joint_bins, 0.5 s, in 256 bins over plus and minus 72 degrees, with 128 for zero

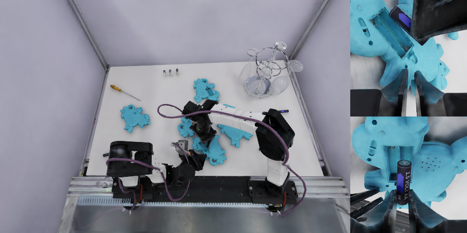R joints 53 112 85 -61 0 18, 189 -25 66, 0 3 -100, 59 -81 -2, 13. L joints -86 97 15 56 -50 -65, 136 -10 46, 81 -52 -29, -21 -71 67, 8. Camera -152 50 934, 48 8 -87, 4 -100 -6

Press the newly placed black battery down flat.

128 131 130 127 128 122 0 128 128 128 128 128 128 26
